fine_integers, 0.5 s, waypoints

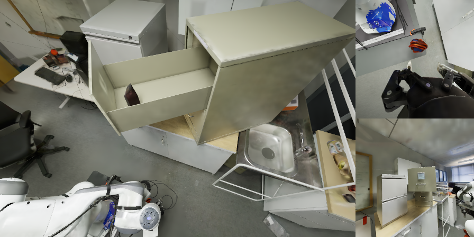R 133 -293 221, 5 14 -99, 95 -32 0, 87. Camera 158 -443 1224, 51 21 -83, 38 -92 0
13308,-29317,22140,-24718,-17790,-1885,8731

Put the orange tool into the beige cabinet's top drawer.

13863,-24210,15724,-24296,-18260,-1901,8765
